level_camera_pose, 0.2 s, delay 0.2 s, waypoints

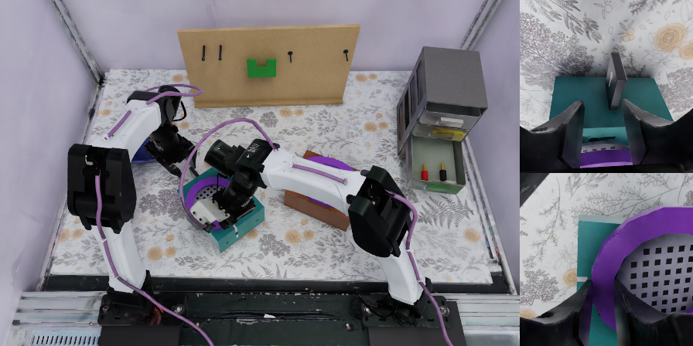R -88 862 369, -43 86 -28, -70 -12 71, 20. L -213 885 520, 1 100 4, 68 -3 74, 38. Camera 972, -1 87 50, 100 2 0
R478716342457586472430488571020 L447721380501600504568497574038

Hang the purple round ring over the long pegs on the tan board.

R478716343458587474431489571000 L447721378500600501568499573038
